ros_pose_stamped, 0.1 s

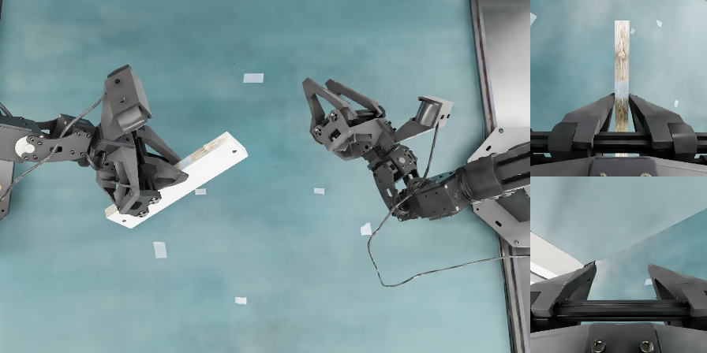R 126 -108 144, 85 52 -7, 31 -60 -74, 64. L 4 97 125, 0 -74 -67, -88 -31 35, 15. Camera -147 12 769, 21 -5 -98, -1 -100 5
right_pose: {position: {x: 0.1257, y: -0.1080, z: 0.1443}, orientation: {x: -0.725, y: 0.102, z: -0.524, w: 0.435}}
right_gripper: {position: 0.0638}
left_pose: {position: {x: 0.0038, y: 0.0972, z: 0.1250}, orientation: {x: 0.784, y: -0.469, z: 0.208, w: 0.350}}
left_gripper: {position: 0.0152}

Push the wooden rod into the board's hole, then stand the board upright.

right_pose: {position: {x: 0.1254, y: -0.1076, z: 0.1429}, orientation: {x: -0.726, y: 0.100, z: -0.525, w: 0.433}}
right_gripper: {position: 0.0636}
left_pose: {position: {x: -0.0280, y: 0.1141, z: 0.1116}, orientation: {x: 0.747, y: -0.554, z: 0.175, w: 0.322}}
left_gripper: {position: 0.0000}
